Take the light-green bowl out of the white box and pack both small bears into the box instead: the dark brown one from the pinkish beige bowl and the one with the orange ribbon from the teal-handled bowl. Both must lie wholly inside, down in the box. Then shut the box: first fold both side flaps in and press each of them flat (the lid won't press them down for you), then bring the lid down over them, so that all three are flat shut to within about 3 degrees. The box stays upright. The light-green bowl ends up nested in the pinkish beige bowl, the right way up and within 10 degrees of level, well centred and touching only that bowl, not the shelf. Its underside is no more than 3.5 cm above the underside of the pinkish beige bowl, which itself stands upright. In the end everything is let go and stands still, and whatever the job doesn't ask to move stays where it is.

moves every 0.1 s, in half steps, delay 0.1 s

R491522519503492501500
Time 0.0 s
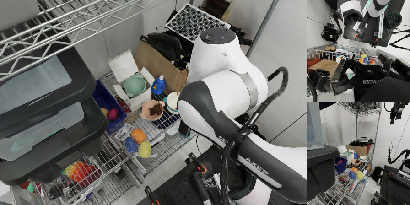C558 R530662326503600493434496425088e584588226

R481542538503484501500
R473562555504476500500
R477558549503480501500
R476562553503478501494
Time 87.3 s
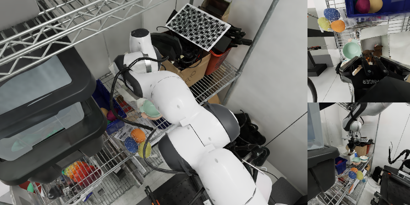C558 R484731414499600499445500584025e526636305

R461508516
R463508515
R465508514
R470508512
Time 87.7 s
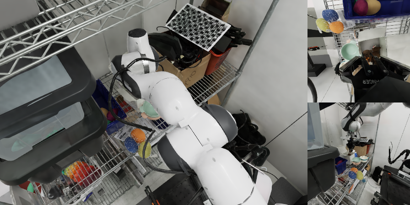C558 R481731415499600500444499583024e526638305

R476508510
R480508508
R482508508
R482504509
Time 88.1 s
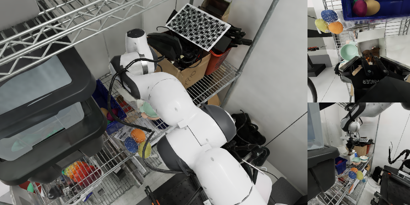C558 R480731415499600500444500583024e525639306

R485498511
R489494509
R494492507
R497492503
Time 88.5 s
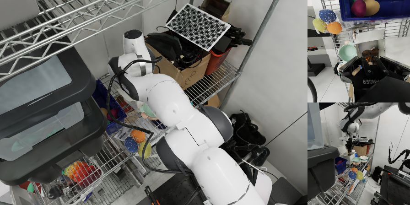C558 R478732416500600501444499583024e525642306

R498496501
hold
hold
hold
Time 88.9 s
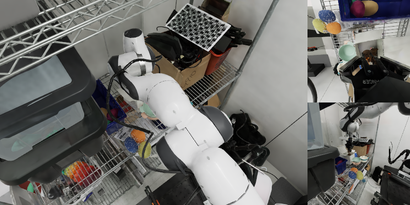C558 R478731416499600501444499583024e525643306

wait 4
R502522499500510500490
R502546499500522500490
R503564501500528500490
R502568504502528499490
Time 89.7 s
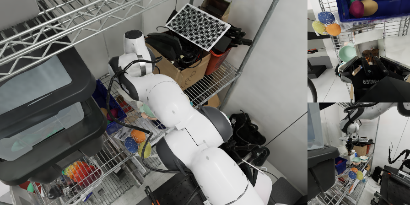C558 R478733416499600500447499585024e525643307

R499556509504524500490
R497544510504516500490
R497532510504508500490
R496524510504504500490
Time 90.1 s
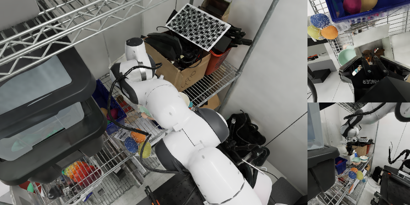C558 R479743415500600499457501590024e524648308

R496516510505504502490
R494516511505504502490
R496516510505504502490
R495520509
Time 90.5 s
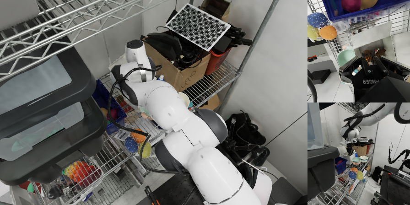C558 R479746415500600499458501591024e524649308

R497522508
R497520508
R495514509
R494508507
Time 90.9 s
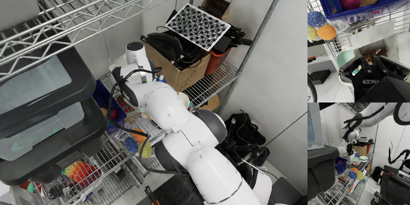C558 R479749415500600499458501591024e523650308

R494504507
R494502507
R494502507
R495502504
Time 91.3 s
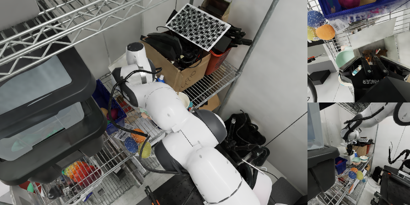C558 R479749416500600500459500591024e523651308

R496502502
R497502499
hold
hold
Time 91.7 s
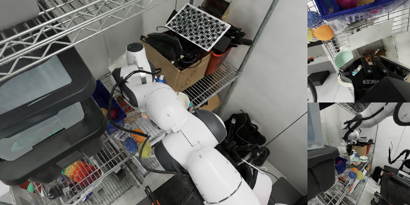C558 R478749416499600501459498591024e523651308

hold
hold
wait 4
R500498500500498500514
R500498500500498500514
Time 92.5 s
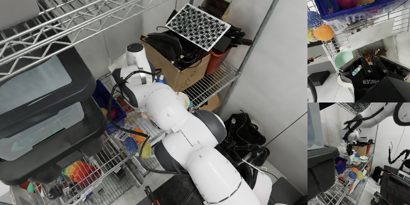C558 R478750416499600501459498591024e523651308

R502498499500498500514
R502498499499498498507
hold
hold
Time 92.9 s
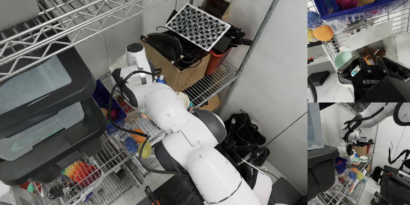C558 R478750416499600501459498591039e523651308

hold
hold
R504498498
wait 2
R502470499
R500444500
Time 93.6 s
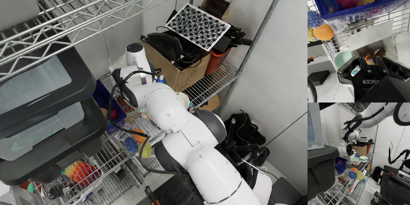C558 R478750416500600501459499591039e523650308

R499422503502490499500
R497412503504478498500
R494418500506466498500
R491430495507458495500
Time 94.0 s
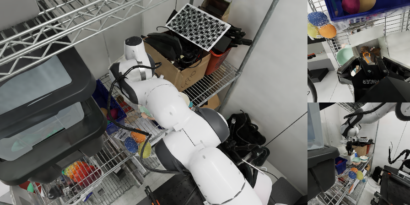C558 R478739417500600502453498588039e524646307

R491456489508452492505
R491478484508450492505
R491492482508448492508
R491498489510448494500
